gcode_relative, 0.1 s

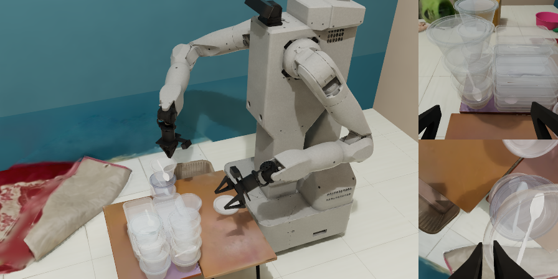R 509 -59 233, -2 -1 -100, 75 66 -2, 11. L 406 319 263, 93 3 -37, 2 -100 -1, 89. Camera 881 1503 1408, -28 -78 -56, -94 34 0

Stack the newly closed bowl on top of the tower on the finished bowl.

T1 G91 G1 X-1.6 Y-0.3 Z-2.4 A0.1 B-0.2 C0.0 S8.2
